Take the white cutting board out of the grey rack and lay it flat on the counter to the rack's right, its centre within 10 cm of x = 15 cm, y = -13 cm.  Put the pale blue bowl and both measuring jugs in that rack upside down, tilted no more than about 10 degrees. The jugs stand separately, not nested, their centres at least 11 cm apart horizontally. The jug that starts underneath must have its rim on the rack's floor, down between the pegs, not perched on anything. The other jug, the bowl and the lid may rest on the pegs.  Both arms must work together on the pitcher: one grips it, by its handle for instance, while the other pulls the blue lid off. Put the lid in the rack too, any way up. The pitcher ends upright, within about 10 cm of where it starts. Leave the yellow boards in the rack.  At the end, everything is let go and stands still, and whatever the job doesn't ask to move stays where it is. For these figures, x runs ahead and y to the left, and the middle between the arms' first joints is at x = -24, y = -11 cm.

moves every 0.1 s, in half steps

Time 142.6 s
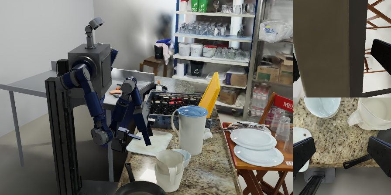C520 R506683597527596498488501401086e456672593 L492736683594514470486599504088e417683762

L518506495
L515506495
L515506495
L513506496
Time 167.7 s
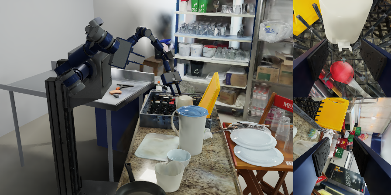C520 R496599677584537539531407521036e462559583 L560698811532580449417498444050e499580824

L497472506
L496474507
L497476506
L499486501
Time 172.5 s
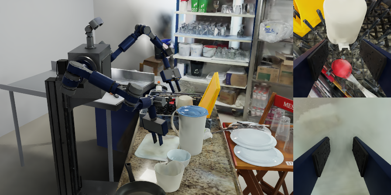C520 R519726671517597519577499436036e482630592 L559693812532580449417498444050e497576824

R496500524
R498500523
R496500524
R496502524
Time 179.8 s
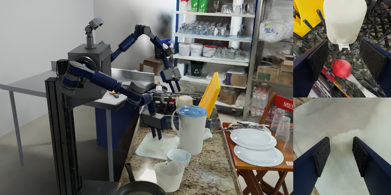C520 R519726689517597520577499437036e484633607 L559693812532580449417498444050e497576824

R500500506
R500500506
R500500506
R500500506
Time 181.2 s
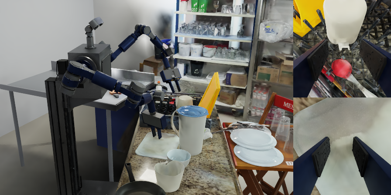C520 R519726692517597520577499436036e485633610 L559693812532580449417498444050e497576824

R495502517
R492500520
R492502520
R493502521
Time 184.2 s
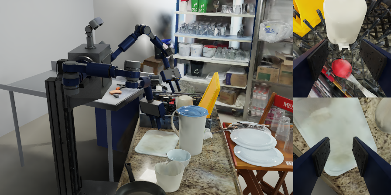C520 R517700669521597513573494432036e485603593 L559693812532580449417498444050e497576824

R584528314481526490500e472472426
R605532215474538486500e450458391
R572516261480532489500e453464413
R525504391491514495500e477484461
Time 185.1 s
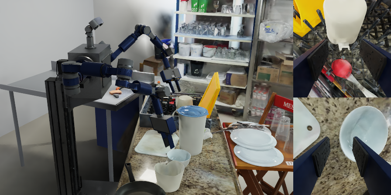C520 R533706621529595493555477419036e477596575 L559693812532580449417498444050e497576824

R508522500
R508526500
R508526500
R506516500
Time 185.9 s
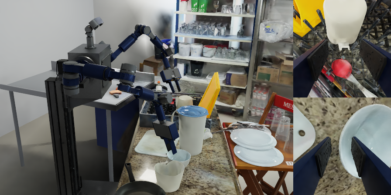C520 R537715622529595493554477419032e479602577 L559693812532580449417498444050e497576824

R506516500
R501506501500500500468
R500502500500500500468
R500500500500500500492
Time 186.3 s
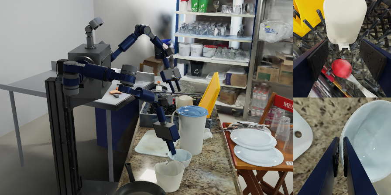C520 R538716621530595493555477420006e479604578 L559693812532580449417498444050e497576824

R500500500500500500495
R500500500500500500495
R500500500500500500495
R500488500
R500476500
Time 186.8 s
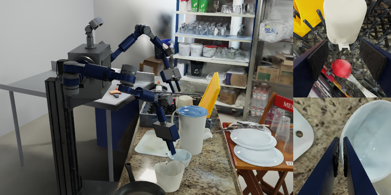C520 R537716622529595493555477420006e479603578 L559693812532580449417498444050e497576824

R499472501
R501472499
R501472499
R500472500
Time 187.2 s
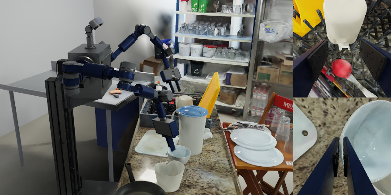C520 R537711622529596493555478419006e478600577 L559693812532580449417498444050e497576824

R503470500
R501474499
R501486499
R501496499
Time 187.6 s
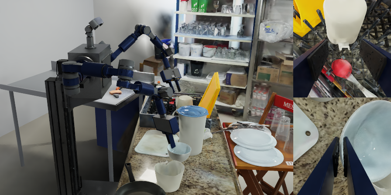C520 R537706622529595493555478419006e478597576 L559693812532580449417498444050e497576824

hold
hold
R494500503494490500495e500498503
R478508512484466499495e504496510
R459514519473436496495e506492514
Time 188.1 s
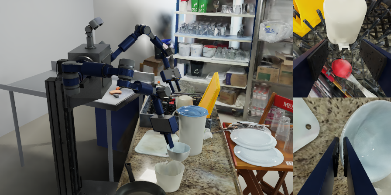C520 R534707623531595491569471433006e478596577 L559693812532580449417498444050e497576824

R445514528463414495495e509490520
R437512534459402494495e510488524
R436508535460400492495e509486525
R438504535466410492495e509488522
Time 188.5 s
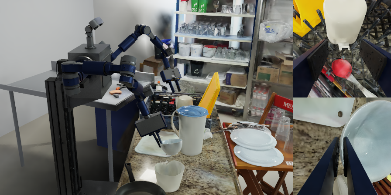C520 R520709630543590491590457506005e480594582 L559693812532580449417498444050e497576824

R450500532474428495495e506492520
R466500520484458496495e504494513
R489500506494486497495e503498506
R499500501
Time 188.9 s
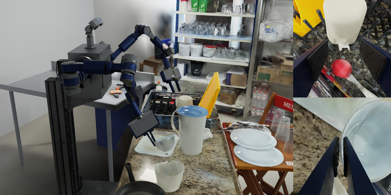C520 R514709633547588494584458534006e481593585 L559693812532580449417498444050e497576824

hold
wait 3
R523492514500492494495e503492508
R582466554495468479495e508476535
R645428606488440461495e513456570
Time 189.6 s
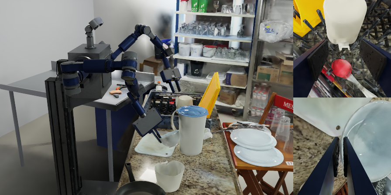C520 R527704642557582501571450549006e482589591 L559693812532580449417498444050e497576824

R677386656479418444495e509440600
R676348697468402433495e501432620
R640330718455396429495e486430628
R593332720446398429495e473436626
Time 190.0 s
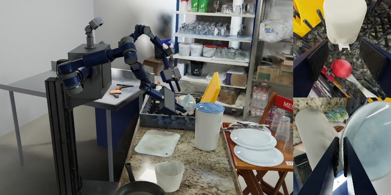C520 R561672684578552535490455589005e481576614 L559693812532580449417498444050e497576824

R550354696445412433495e467448612
R516392654454434447496e466464590
R500438592470462468495e477480556
R496480535488486489495e491492521
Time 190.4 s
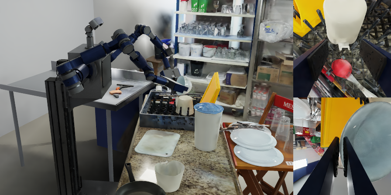C520 R564653712573540555443492582005e476569631 L559693812532580449417498444050e497576824

R500496506
hold
hold
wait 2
L502488474496498501500e501492487
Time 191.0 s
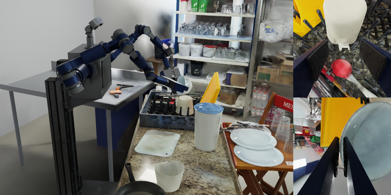C520 R565653712573540555443492582005e475568631 L559692811532580449417497444050e497575822

L504458407485494505500e501470456
L500424330472488509500e496444418
L480406284465482516500e484428387
L455406276465480522500e469424368
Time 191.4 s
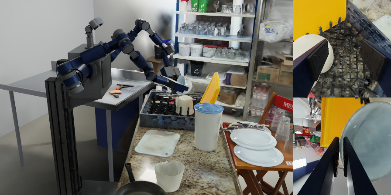C520 R565653711573540555443492582005e475568631 L555677774531571436426476438050e494564805

L437422303471476525500e456434364
L430444344478474526500e449448377
L438466391485478522500e453464399
L462484441493486513500e469482440
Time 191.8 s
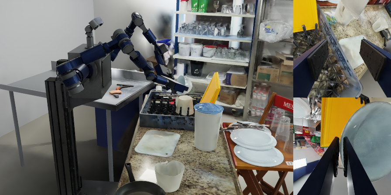C520 R565653711573540555443492582005e475568631 L542666743530565430443454432050e486555782

L487496482499496504500e487494476
hold
hold
hold
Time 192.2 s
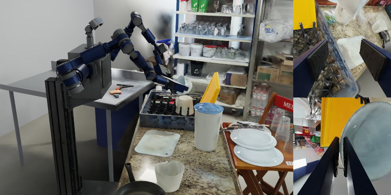C520 R565653711573540555443492582005e475568631 L541666742530565430444453432050e484554779

hold
L500498494497494503500e497498494
L498492476487482510500e493498485
L496484458476466522500e490498473
L498480451469454529500e482498464
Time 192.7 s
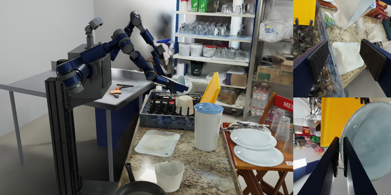C520 R565653711573540555443492582005e475568631 L541663736537560429465439429050e483554775

L501480453464446532500e479500458
L502482463462444533500e481502457
L504486476462444533500e479502458
L504490490468450527500e481504462
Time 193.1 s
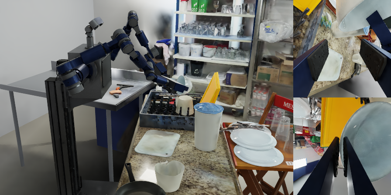C520 R565653711573540555443492582005e475568631 L541660729553551432510417445050e479554766

L504494499475462520500e485504472
L504496501485478510500e493504482
L501498501494492503500e496502493
hold
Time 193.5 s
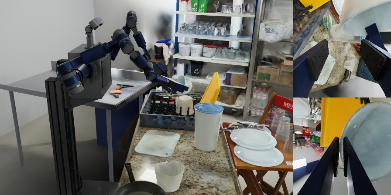C520 R565653711573540555443492582005e475568631 L542659729558549435524413456050e477554763

hold
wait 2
L514506497e507508498
L544520489500504500500e527526501
L562530482500506500500e541540503
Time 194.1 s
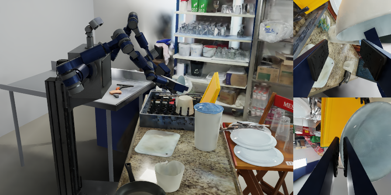C520 R565653711573540555443492582005e475568631 L548660727558548434522413456050e479557763

L549526483499506499500e534534502
L520512494e516516501
L501504499
hold
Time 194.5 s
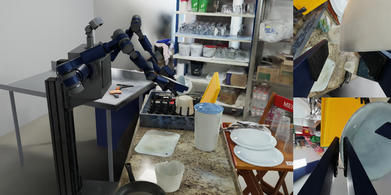C520 R565653711573540555443492582005e475568631 L552664726556548433521413456050e484561763

hold
hold
L500500500500498500460
L500502500500500500460
L500500500500500500473
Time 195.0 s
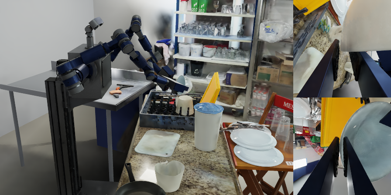C520 R565652712574540555443492582005e475568631 L552665727556548433521413455013e484561763

L500500500500500500485
L499502499499500501491
L500500500500498500491
L500498500500500500492
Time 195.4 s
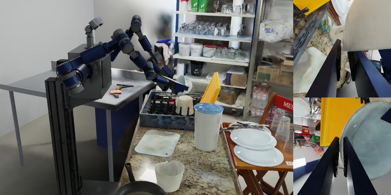C520 R565652712573540555443493582006e475568631 L552665727556549433521413455010e484561763

hold
hold
hold
hold
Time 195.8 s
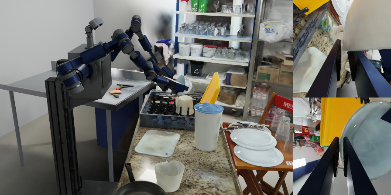C520 R565652712573540555443493582006e475568631 L552665727556549433521413455010e484561763

R501500499500500500531
R500500500500500500531
R500500500499500499514 L501500501501500499495
L500502500501500499495
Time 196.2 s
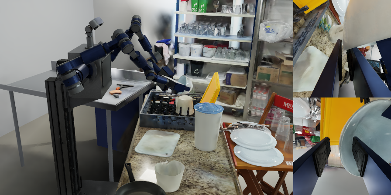C520 R565652712574539555444491582035e475568631 L552665726556549433523413456006e484561763

L500500500501500499495
hold
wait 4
R487498496e498494493
R459492485e490476482
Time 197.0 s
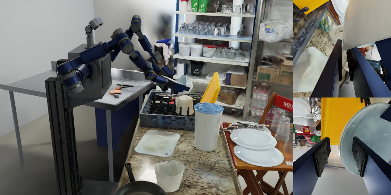C520 R563652711574540555444492582035e475567631 L552665726556548433522413456006e484561763

R442486477e481464476
R452486481e484470479
R480492492e493488490
R497498497
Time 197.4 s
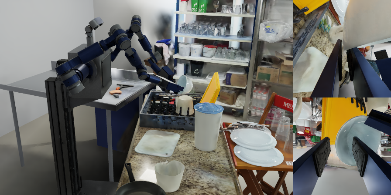C520 R554650708574540555443492582035e472563627 L552665726556548433522413456006e484561763

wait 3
L501502501e500502500
L507508504504500496495e504506499
L514514508507498490495e507514493
L523520514511498486495e511522488
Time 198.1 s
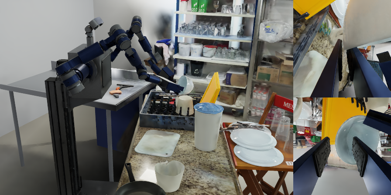C520 R555650708574540555443492582035e472563627 L554666727560548435517414452006e485563762

L527528518515498481495e514528486
L530532523518496478495e517536483
L533536529522496477495e515540481
L532540533526496475495e517546480
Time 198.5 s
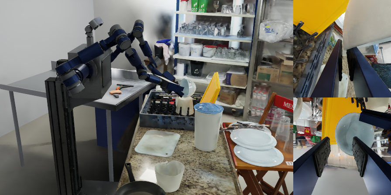C520 R555650708574540555443492582035e472563627 L561672732568546443505419441006e487569758

L532542539529496473495e515550478
L531546543532496473495e515554478
L526546548536494474495e511554477
L522544549538494475495e508554477
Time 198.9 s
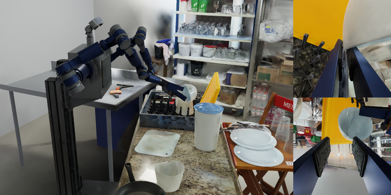C520 R555650708574540555443492582035e472563627 L568682743580543459490441420006e490582753

L519542549539496477495e507554479
L514540552541496478495e504554479
L509536551539496479495e502552480
L507532548539496482495e500548480
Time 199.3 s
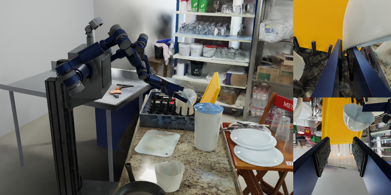C520 R555650708574540555443492582035e472563627 L571690754588539474485472405006e491593749

L504528545536496485495e497544483
L499524541532496487495e497540486
L498520534528496488495e497534489
L496516527524496492495e496526490
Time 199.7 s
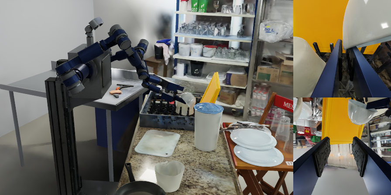C520 R555650708574540555443492582035e472563627 L571694762592536486485498401006e491601746

L496510518515498495495e496518493
L499506510508500497495e499512496
L499504504e499506499
hold
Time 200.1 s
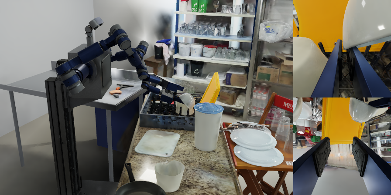C520 R555650708574540555443492582035e472563627 L571695764593535488486504401006e490604745

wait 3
L500510503
L500524503
L499530501
L496530501
